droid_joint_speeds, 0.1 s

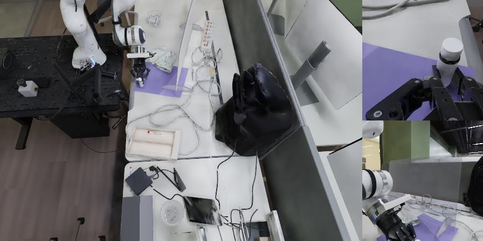R joints 19 30 -21 -152 -90 136 -1, 304 -192 39, 0 -82 -57, -100 -1 0, 23. Camera 507 -1047 1150, 3 45 -89, 100 -7 0

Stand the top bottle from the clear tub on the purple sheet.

[0.02, 0.00, -0.01, -0.01, 0.00, 0.00, 0.01, 1.00]
